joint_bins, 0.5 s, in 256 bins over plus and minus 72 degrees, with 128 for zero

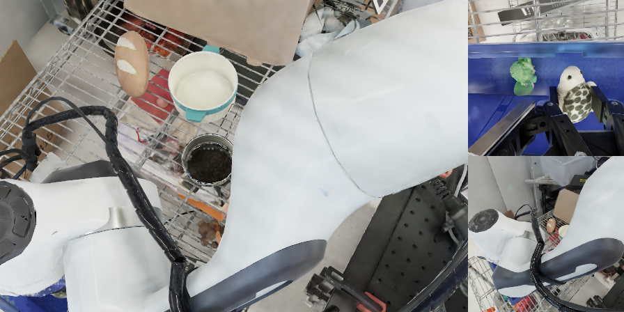R joints 17 52 17 -81 -26 137 -44, 665 370 121, 16 0 -99, -99 1 -16, 40. Camera 378 373 866, 23 -35 -91, -83 -55 0

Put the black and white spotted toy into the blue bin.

130 145 126 141 127 132 127 8
